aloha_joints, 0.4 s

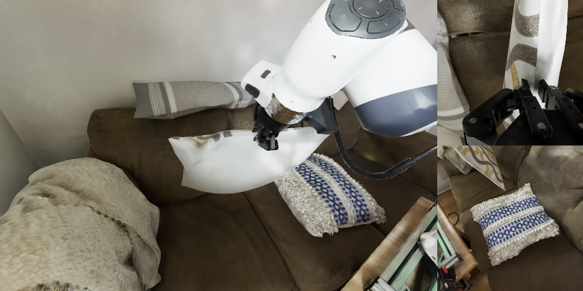R joints 53 3 -3 -128 -51 131 16, 448 353 683, 55 -25 -80, -75 29 -60, 19. Camera 148 672 937, 69 -45 -57, -51 -86 6
[0.923, 0.046, -0.057, -2.239, -0.882, 2.280, 0.271, 0.21]

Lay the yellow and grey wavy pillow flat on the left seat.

[0.918, 0.078, -0.065, -2.221, -0.933, 2.330, 0.328, 0.00]
